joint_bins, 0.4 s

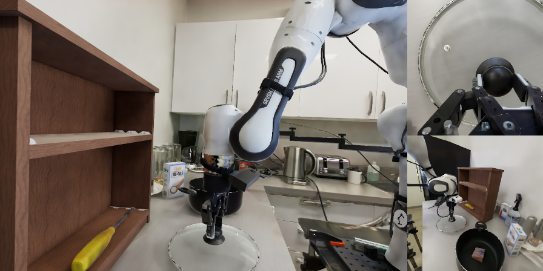R joints 8 19 -8 -139 1 158 17, 485 -3 72, -2 -2 -100, 30 95 -3, 46. Camera 424 530 354, 19 -98 -4, -98 -20 5

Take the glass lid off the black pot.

127 134 129 129 127 133 129 16
